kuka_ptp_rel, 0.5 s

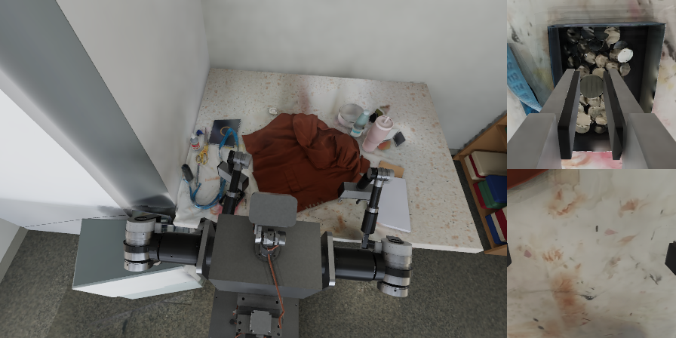R joints 120 -74 -84 -106 16 137 -2, 391 -417 72, 1 -1 -100, 0 -100 1, 82. L joints 56 116 99 89 -160 127 21, 410 166 77, -1 1 -100, -51 -86 0, 12. Camera -184 34 1302, 50 3 -86, 9 -100 2

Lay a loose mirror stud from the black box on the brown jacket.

L: PTP_REL {A1 0.10, A2 -0.06, A3 2.44, A4 -0.38, A5 -0.13, A6 -1.96, A7 -2.55}
L: GRIP(8.0)
